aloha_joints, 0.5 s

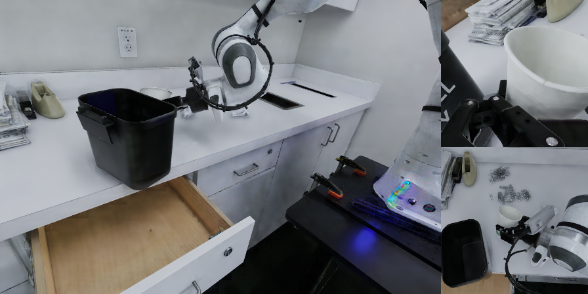R joints 19 33 18 -110 147 148 34, 586 484 81, 53 79 -31, 69 -61 -39, 77. Camera 17 759 334, 61 -62 -50, -66 -74 11
[0.326, 0.578, 0.317, -1.916, 2.566, 2.575, 0.601, 0.88]

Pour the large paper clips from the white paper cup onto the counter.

[0.436, 0.583, 0.203, -1.949, 2.646, 2.506, 0.169, 0.87]
